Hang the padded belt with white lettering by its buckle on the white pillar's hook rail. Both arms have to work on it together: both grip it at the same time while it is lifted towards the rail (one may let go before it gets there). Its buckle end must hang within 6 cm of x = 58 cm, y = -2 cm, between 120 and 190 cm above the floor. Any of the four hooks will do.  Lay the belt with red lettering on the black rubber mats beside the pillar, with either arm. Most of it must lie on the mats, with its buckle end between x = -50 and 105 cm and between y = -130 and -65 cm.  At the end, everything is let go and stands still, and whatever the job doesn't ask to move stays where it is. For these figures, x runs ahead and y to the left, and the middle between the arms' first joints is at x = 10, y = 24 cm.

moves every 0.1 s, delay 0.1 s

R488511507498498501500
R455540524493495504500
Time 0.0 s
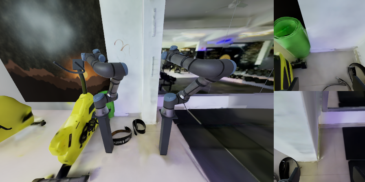C520 R604533526502586551600501496087 L386536537504587549600501491088

R407583540486489508500
R413578536487490507500
R374617532480486509500
R401593519484489507500
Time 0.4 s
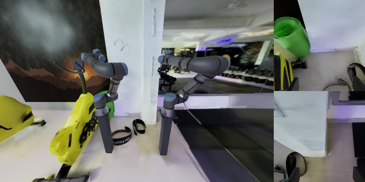C520 R585550535493590542600506503087 L386536537504587549600501491088

R426571510488492505500
R400600495482490505500
R422579492486492504500
R392618471479489503500
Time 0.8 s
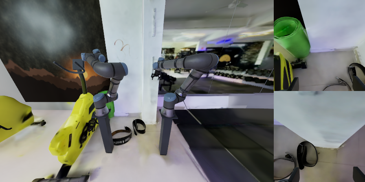C520 R562572537485595529599512510087 L386536537504587549600501491088

R416594472483491502500
R405615451478489501500
R431587458483492500500
R432592446482492499500
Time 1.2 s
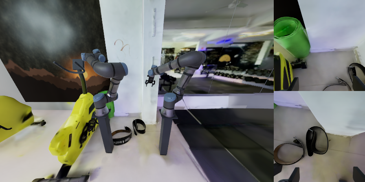C520 R540597529482598512597516516087 L386536537504587549600501491088

R447577449485493499500
R463557460489495499500
R477537473493497499500
R488520484496498499500
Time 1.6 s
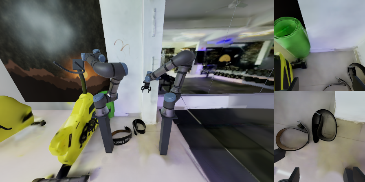C520 R528614519482598500597518519087 L386536537504587549600501491088

R494510492
R497505496
R499502498
hold
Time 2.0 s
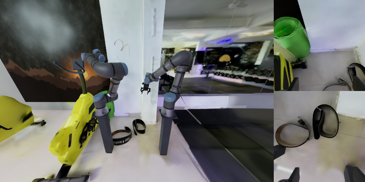C520 R527616517483598498597517520087 L386536537504587549600501491088

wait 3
R499500502
R494502506
R486506512500501499500
R475510521500501498500
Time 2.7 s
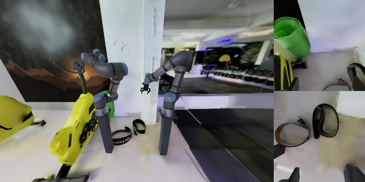C520 R526617517483599498597517520087 L386536537504587549600501491088

R463517529500501497500
R452525536500501495500
R442535542500501494500
R434547546500501493500
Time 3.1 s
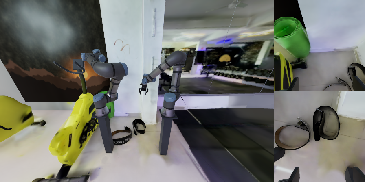C520 R517622524486599497597514519087 L386536537504587549600501491088

R426560549500502492500
R421575550500502492500
R418590549500502491500
R437574537500501493500
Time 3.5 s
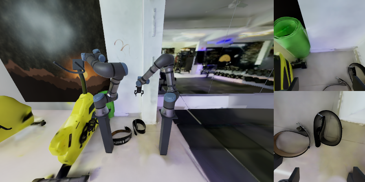C520 R500637536493600497598507517087 L386536537504587549600501491088

R437586534501501493500
R437600530501501492500
R435620528501501492500
R449599521501501493500
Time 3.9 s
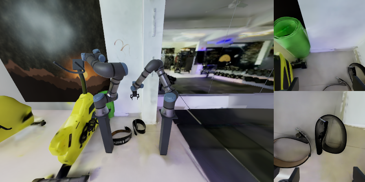C520 R484659544500600497599501516087 L386536537504587549600501491088

R452612517501501493500
R456624511502501492500
R467600508501501494500
R470615503502501493500
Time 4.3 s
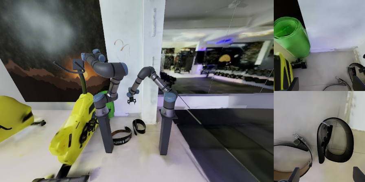C520 R472686548506600498599494516087 L386536537504587549600501491088

R475626499502501493500
R482602498502501494500
R487614493502501494500
R493621489502500494500
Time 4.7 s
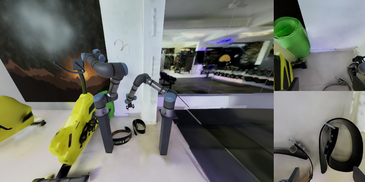C520 R467713548511599499598489515087 L386536537504587549600501491088

R499631484502500493500
R501604486502500495500
R507603484502500495500
R511597482502500495500
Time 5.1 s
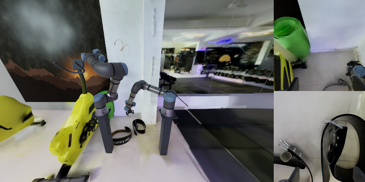C520 R467741545516599501598484515087 L386536537504587549600501491088

R515595481502500495500
R517588481502500496500
R516574484502500496500
R513555488502500497500
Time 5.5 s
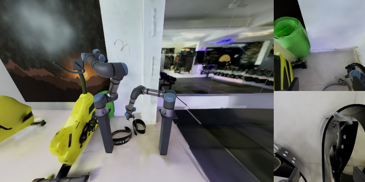C520 R470763540520598502597480514087 L386536537504587549600501491088

R509536492
R505521496
R502511498
R500505499
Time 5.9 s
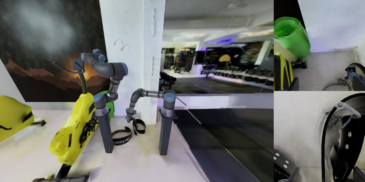C520 R472771538522597503596478514087 L386536537504587549600501491088

R499502500
hold
hold
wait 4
R501506500499500501460
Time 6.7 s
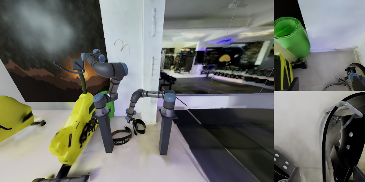C520 R472772538522597503596478514087 L386536537504587549600501491088

R502512500499500501460
R503517499499499501460
R503517500
R503519500500499500460
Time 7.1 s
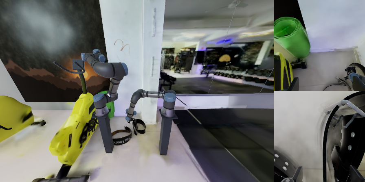C520 R473775538521598503597478514063 L386536537504587549600501491088

R503520500500499500470
R504522500500499500485
R503519500500499500485
R504520500500499501490
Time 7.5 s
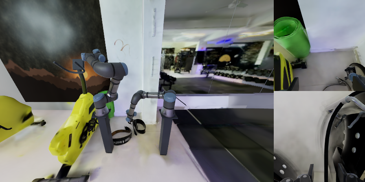C520 R473780538521598503596478515036 L386536537504587549600501491088

R504521500
R505522501
R505519501
R505520501
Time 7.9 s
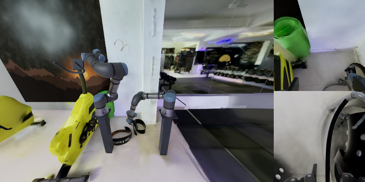C520 R474785538521598503596479516033 L386536537504587549600501491088

R505520501
R505522501
R505519500
R505518500
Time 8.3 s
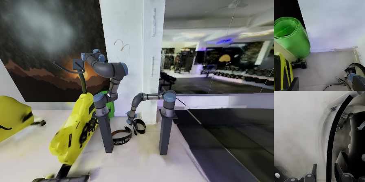C520 R475789538520598504597479516033 L386536537504587549600501491088

R505517500
R504514500
R503512500
R503509500
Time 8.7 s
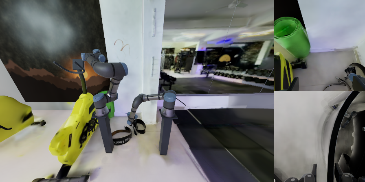C520 R476793538520598504597479516033 L386536537504587549600501491088

R502506500
R502503500
R501502500
R501500500500500499467
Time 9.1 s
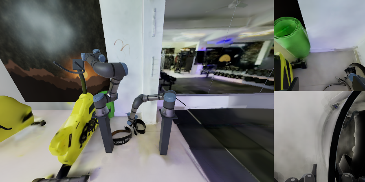C520 R476794538520598504597479516033 L386536537504587549600501491088

R501500500500500499467
R501499500500500499467
hold
R500499500500500500476
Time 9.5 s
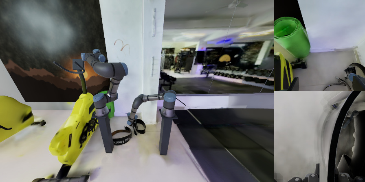C520 R477794538521598504596478516009 L386536537504587549600501491088

R499499500500500501491
R499498500500500501491
R499498500500500501491
R499493498
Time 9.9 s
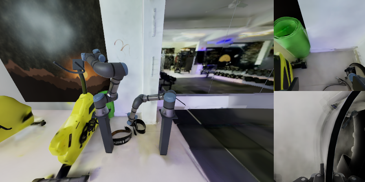C520 R477794538521598503596479516009 L386536537504587549600501491088

R499487496
R498482494
R498479493
R498477492
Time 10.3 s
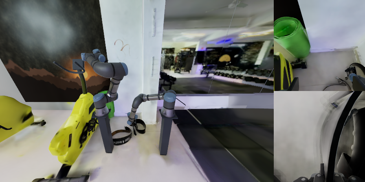C520 R477792537521598503596479516009 L386536537504587549600501491088

R498476492
R498476492
R498479493
R498481491
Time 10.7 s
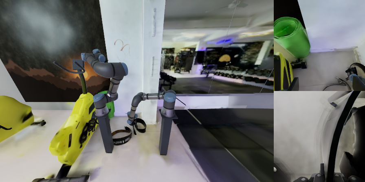C520 R477786535521598503597479516009 L386536537504587549600501491088

R498482489
R498482487500500499491
R497481485
R497481485
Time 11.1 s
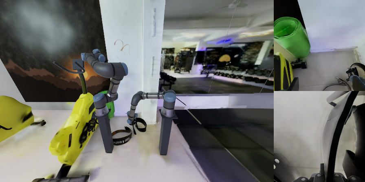C520 R476782532521598503596479516009 L386536537504587549600501491088

R497481484
R498481484
R498481484
R498485488
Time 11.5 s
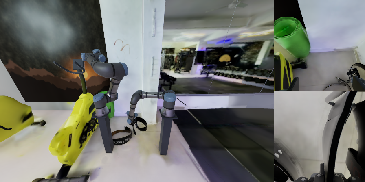C520 R476778528521598503596478516009 L386536537504587549600501491088

R498489492
R498493496
R498496498
R499498500
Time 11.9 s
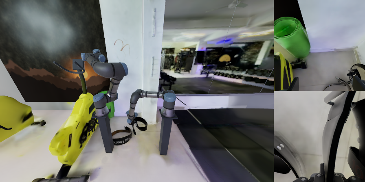C520 R476775526521598503596478516009 L386536537504587549600501491088

hold
hold
hold
hold
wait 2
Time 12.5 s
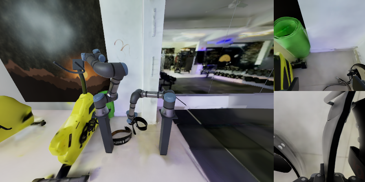C520 R475775526521598503596478516009 L386536537504587549600501491088

hold
R501502499
R502502499
R501501499
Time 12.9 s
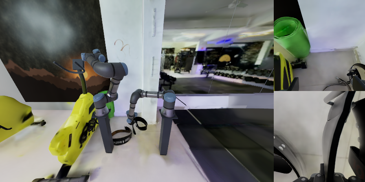C520 R475775526521598503596478516009 L386536537504587549600501491088

hold
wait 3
R507502492
R527508473
R554512448
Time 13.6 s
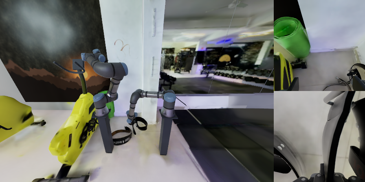C520 R477775525521598503596478516009 L386536537504587549600501491088

R582511426
R602505414
R584500431
R582492438500501499491
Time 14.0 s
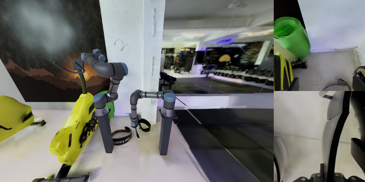C520 R496778507521598503596478516009 L386536537504587549600501491088

R565489454
R546490468
R530493480
R516496489
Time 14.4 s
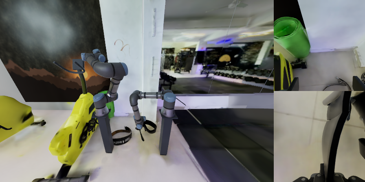C520 R510776497522597503596478515009 L386536537504587549600501491088

R508498495
R504499498
R503500499
hold
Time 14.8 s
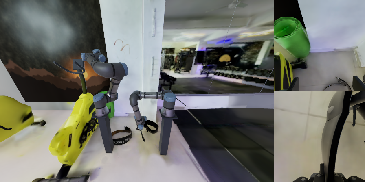C520 R511775496522597503596478515009 L386536537504587549600501491088

hold
hold
hold
hold
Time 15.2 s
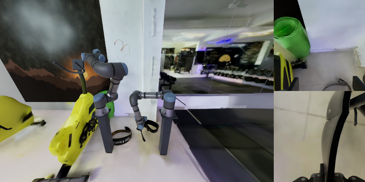C520 R512775496522597503596478515009 L386536537504587549600501491088

R502499503
R511498511500504500491
R525495522500509500491
R542492535500516500491
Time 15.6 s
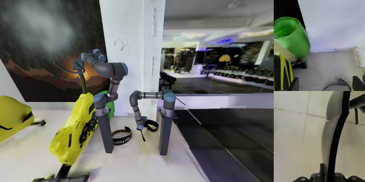C520 R513775496522597503596478514009 L386536537504587549600501491088

R561489546500522500491
R579486554501528501491
R597484556501533501491
R613482554501536500491
